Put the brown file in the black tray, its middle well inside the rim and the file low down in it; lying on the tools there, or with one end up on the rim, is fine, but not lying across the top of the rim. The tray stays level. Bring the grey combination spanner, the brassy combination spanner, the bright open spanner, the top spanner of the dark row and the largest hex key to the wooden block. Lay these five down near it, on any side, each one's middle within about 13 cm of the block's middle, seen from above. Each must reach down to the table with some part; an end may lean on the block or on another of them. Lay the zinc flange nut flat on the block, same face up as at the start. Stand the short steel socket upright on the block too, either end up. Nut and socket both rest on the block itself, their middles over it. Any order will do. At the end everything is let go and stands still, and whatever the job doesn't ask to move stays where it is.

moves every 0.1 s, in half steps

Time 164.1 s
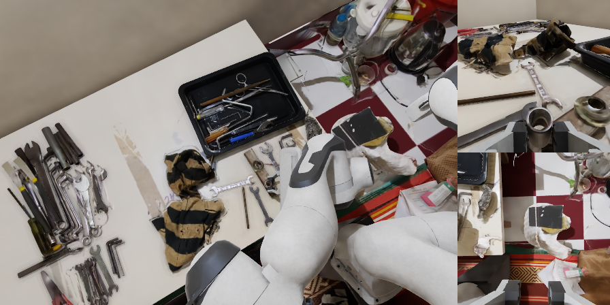C573 R621682333500600498589500546023e609596219 L529746299418558500502502600019e508641229

L506508511
L506502511
L504498510
L505496509
L503494508
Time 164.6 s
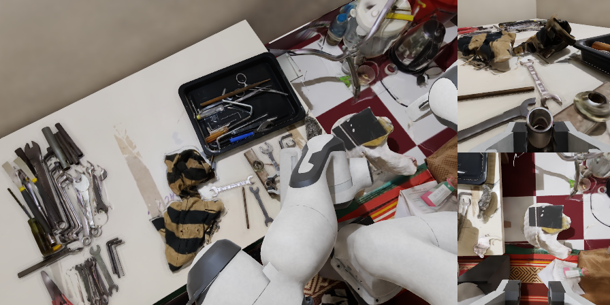C573 R621682333500600498589500546023e609596219 L529747299418558500502502600019e508643230

L503494508
L503496508
L502498505
hold
hold
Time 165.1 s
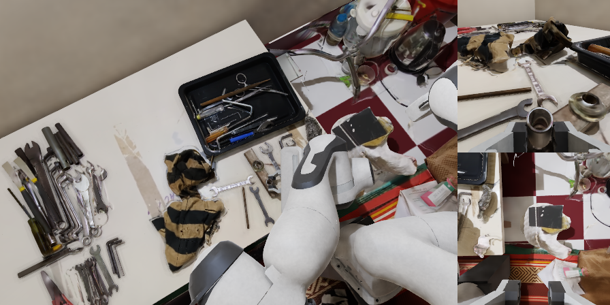C573 R621682333500600498589500546023e609596219 L530746300418557502503501600019e509643229

hold
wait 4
L500498500500500500514
L500498500500500500513
L500500500500500500513
hold
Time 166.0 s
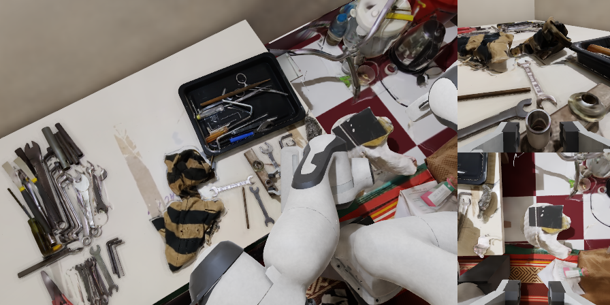C573 R621682333500600498589500546023e609596219 L530746300418557502503500600032e509643229

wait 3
L503492499
L505486498
L519452497
L530420495
L544386492
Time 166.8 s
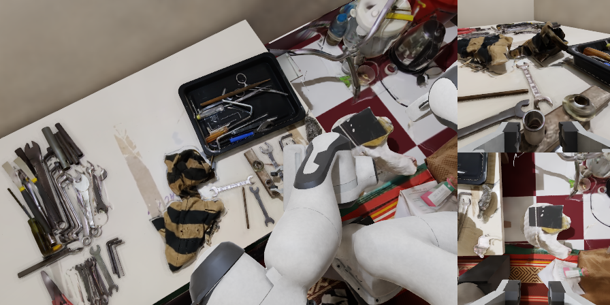C573 R621682333500600498589500546023e609596219 L532742301418557503504499600031e509642228

L552364489
L549380486
L539406484
L520446482494496500500
L505476483494496500500
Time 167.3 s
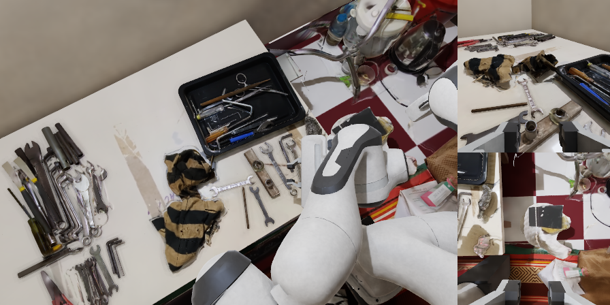C573 R621682333500600498589500546023e609596219 L540725302418557506505498600031e511637224

L498492484494494500500
L496496483494494500500
L495496485494494500500
L495496485494496500500
L496496488496496500500
